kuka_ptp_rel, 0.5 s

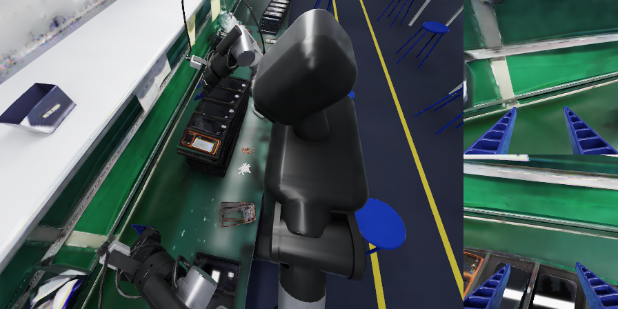R joints -23 -53 -23 -131 -61 97 -70, 430 -315 344, 72 16 -67, 20 -98 -2, 79. L joints 6 44 26 -135 60 55 87, 438 293 328, 88 -31 -35, -31 -95 7, 59. Camera 127 285 884, 12 -50 -86, -97 -23 0

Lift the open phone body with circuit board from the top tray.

R: PTP_REL {A1 -13.45, A2 -11.62, A3 17.00, A4 4.45, A5 -8.79, A6 5.34, A7 18.36}
R: GRIP(78.0)
L: PTP_REL {A1 -9.56, A2 2.60, A3 -7.77, A4 1.76, A5 4.78, A6 7.46, A7 -9.60}
L: GRIP(31.8)
